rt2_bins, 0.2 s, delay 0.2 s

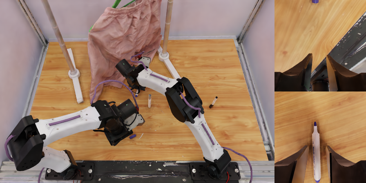R 428 6 18, 58 -18 -79, -30 -96 0, 34. L 115 112 81, 1 -16 -99, -88 -48 7, 28. Camera -171 -9 979, 50 3 -86, 0 -100 -3

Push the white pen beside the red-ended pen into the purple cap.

0 128 128 126 127 128 128 255 128 128 128 128 128 128 172
